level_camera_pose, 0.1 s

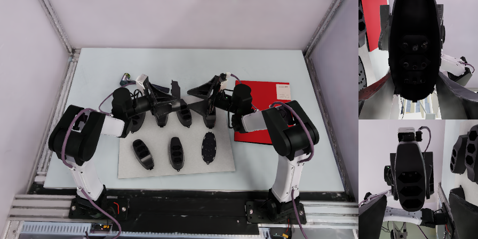R 42 785 530, -91 3 42, 2 100 -2, 87. L -22 774 505, 92 1 39, 1 -100 1, 54. Camera 945, 0 87 49, 100 0 0
R511696383409503542502600498087 L494693376592501539501400501054

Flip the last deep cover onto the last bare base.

R511694382408501540501600500087 L495692375593499537499400499012
